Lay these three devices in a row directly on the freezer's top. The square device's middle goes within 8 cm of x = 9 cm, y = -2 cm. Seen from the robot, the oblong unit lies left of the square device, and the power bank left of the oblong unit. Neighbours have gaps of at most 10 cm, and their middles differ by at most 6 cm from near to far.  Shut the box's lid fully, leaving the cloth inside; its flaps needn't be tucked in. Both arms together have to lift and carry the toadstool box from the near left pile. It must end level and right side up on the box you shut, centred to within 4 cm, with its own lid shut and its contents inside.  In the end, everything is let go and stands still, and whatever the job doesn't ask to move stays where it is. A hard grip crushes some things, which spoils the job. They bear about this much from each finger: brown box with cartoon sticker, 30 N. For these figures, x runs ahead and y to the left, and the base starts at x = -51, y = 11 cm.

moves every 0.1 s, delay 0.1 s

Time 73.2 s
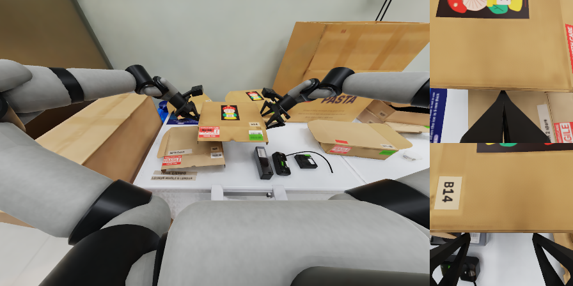C546 R552582363439579500502502600090e612522280 L482580365562578501501500400000e420521282

R481484493502494504500 L523487490501507497500
R481485494502494504500 L522488490501507497500
R480485494502494503500 L522488490501506497500
R480485494501494503500 L522488490501506497500
R480485493501494504500 L522488490501507497500
R480485493501495504500 L522488489500507497500
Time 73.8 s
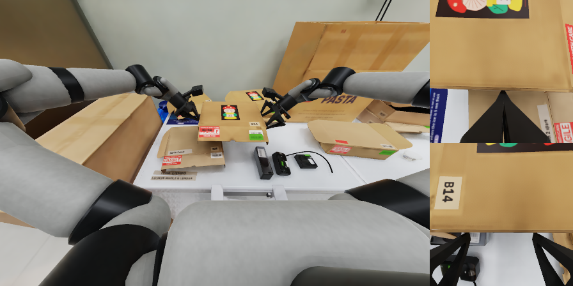C546 R552581363439579500502502600090e612522280 L482580365562578501501500400000e420521282

R480485493501495504500 L522488490501507497500
R480486493501495504500 L522488490501506497500
R480485493501495504500 L522488490501506497500
R480485493501495504500 L522488490501507497500 B500496500
R480485493501495504500 L522488489500507497500 B500491500
R480485493501494504500 L522488490501506497500 B500486500
R480485493501494504500 L522488490501507497500 B500482500
R480485493501495504500 L522488490501507497500 B500481500
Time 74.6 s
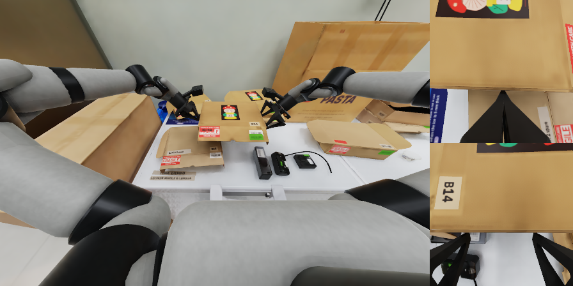C546 R553582360439579500502502600090e613523277 L483580362562578500500500400000e421521279

R480486493501495504500 L522488490501506497500 B500480500
R480486493501495504500 L522488490501506497500 B500481500
R480486493501495504500 L522488489500507497500 B500481500
R480486493501495504500 L522488489500507497500 B500481500
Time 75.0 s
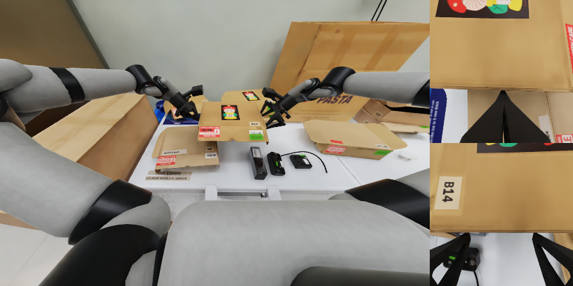C546 R551582361439579500502502600090e611522277 L482580362562578501500500400000e419521279

R480485493502495504500 L522488490501506497500 B500480500
R480485493502495504500 L522488490501506497500 B500480500
R480486493501494504500 L522488490500507497500 B500480500
R480486493501494504500 L522488489500507497500 B500480500
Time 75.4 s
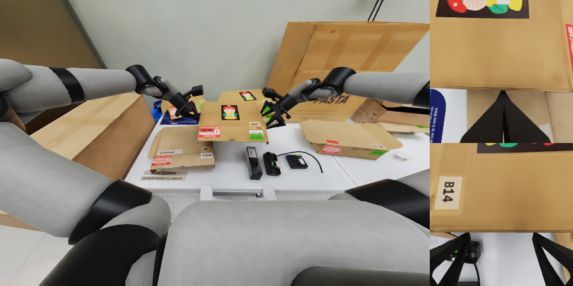C546 R553580361439579500502502600090e613521278 L483578363562578501501500400000e421519280

R480486494502494503500 L521488490501506497500 B500481500
R479486494501494504500 L521488489501506497500 B500481500
R479486494501494504500 L521488489501506497500 B500481500
R479486493501494504500 L521488489500507497500 B499481500
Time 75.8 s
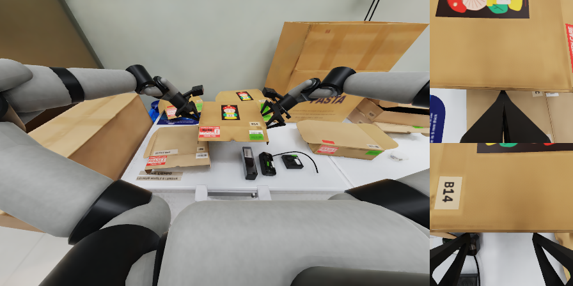C546 R550580362439579500502502600090e610520278 L480578363562578501501501400000e418519280

R479486492501495504500 L521488489500507497500 B499480500
R479486493501495504500 L521488489500507497500 B499480500
R480486493501495504500 L521488489500507497500 B500480500
R479486493501494504500 L521488490500507497500 B500480500
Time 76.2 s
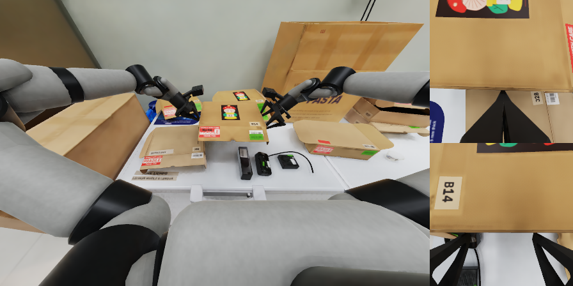C546 R552580364439579500502502600090e612521280 L482579365562578501501500400000e420520282

R479486493501495504500 L521488490500507497500 B500481500
R479486493501495504500 L521488490501507497500 B500481500
R479486493501495504500 L521488490501506496500 B499481500
R480486493501494504500 L521488490501506496500 B499481500
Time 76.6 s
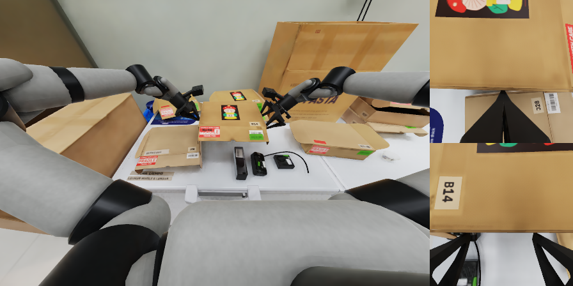C546 R556583361439579500502502600090e616523278 L486581363562579501501500400000e425522280

R480486493501494504500 L521488490501506497500 B499480500
R479485493501495504500 L521488489501506497500 B500480500
R480486493501495504500 L521488489501506496500 B500480500
R480486493501495504500 L521488489500507497500 B500480500
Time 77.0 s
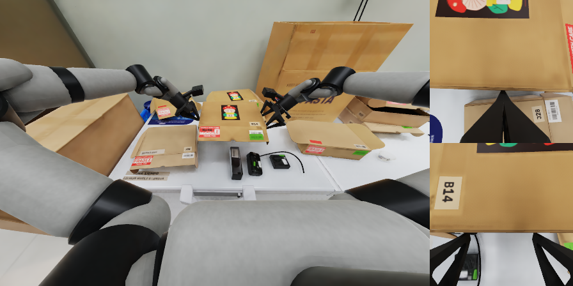C546 R553580358439579500503502600090e612520274 L483578360562579500500500400000e420519278

R479486493502495504500 L521488490500507497500 B500481500
R479486493501495504500 L521488490500507497500 B499481500
R479486493501494504500 L521488490501506497500 B499481500
R479485493501494504500 L521488490501506496500 B499481500
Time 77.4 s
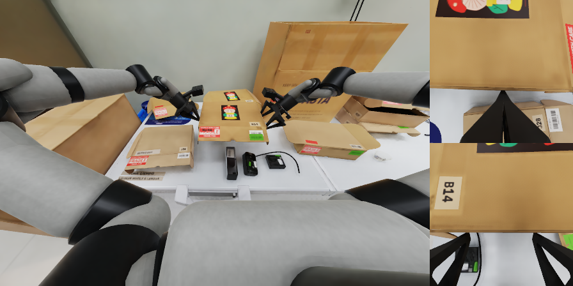C546 R551581360439579499502502600090e611522277 L481579362562579501501500400000e419520279

R480485494502494504500 L521488490501506496500 B499480500
R480485494502495504500 L521488490501506497500 B500480500
R479485494502495504500 L521488490501506497500 B500480500
R479485493501494504500 L521488490501507496500 B500480500
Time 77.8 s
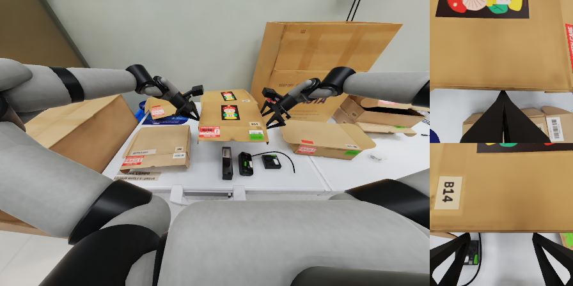C547 R551586360439579499500502600090e613527277 L481584360562579501502500400000e421525276

R479485493501494504500 L521488490501507497500 B500481500
R480485494502495504500 L521488490501506497500 B500481500
R479485494502494504500 L521488490501506497500 B499481500
R479485493501494504500 L521488490501506497500 B499481500
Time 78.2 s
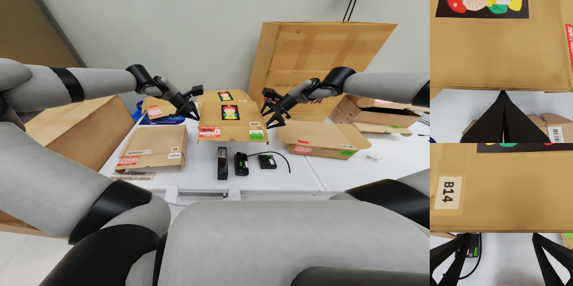C546 R553582363439579501503502600090e612522279 L483580366562578500499500400000e420521284

R479486493501494504500 L521488489500506497500 B499480500
R479486493502494504500 L521488489500506497500 B499480500
R479485494502495504500 L521488490501506497500 B500480500
R479485494502495504500 L521488490501506497500 B500480500
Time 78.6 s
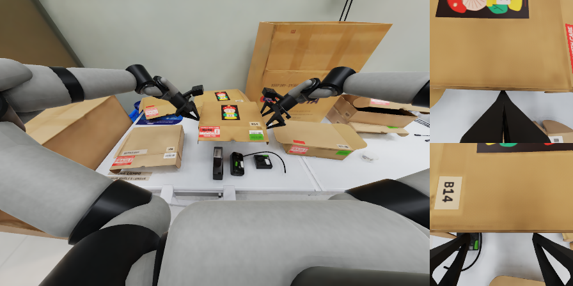C547 R555583359439579500502502600090e615523276 L486581361562579500500500400000e423522278

R479486493501494504500 L521488490501506497500 B500481500
R479486492501494504500 L521488489500506497500 B500481500
R479486493501494504500 L521488489500507497500 B499481500
R479485493502494504500 L521488490501506497500 B499481500
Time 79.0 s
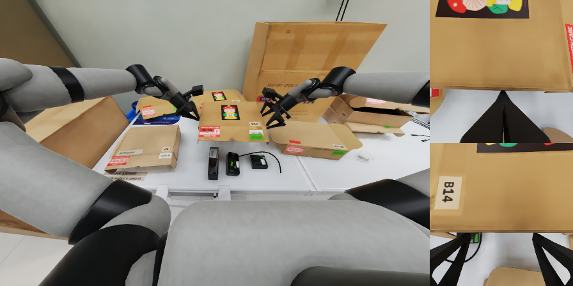C546 R555585361439579499501502600090e615525278 L485583362562579501501500400000e424524279

R479485493502494504500 L521488490501506497500 B499480500
R479485494502495504500 L521488490501506497500 B499480500
R480486494501495504500 L521488489500506497500 B500480500
R479486493501494504500 L521488490501506497500 B500480500
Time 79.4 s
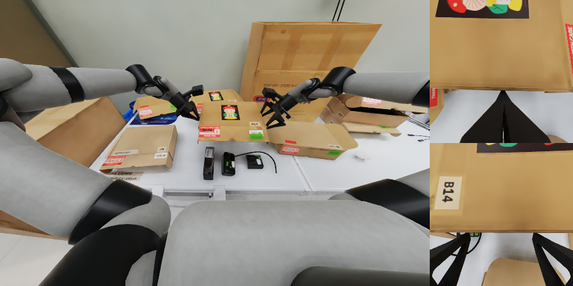C546 R552583355439579500502502600090e612523271 L482581356562579500500500400000e420522274

R479485493501494504500 L521488490501506497500 B500481500
R479485494502494504500 L521488490501506497500 B500481500
R479485493502495504500 L521488489500507497500 B500481500
R479485493502495504500 L521488489500507497500 B499481500
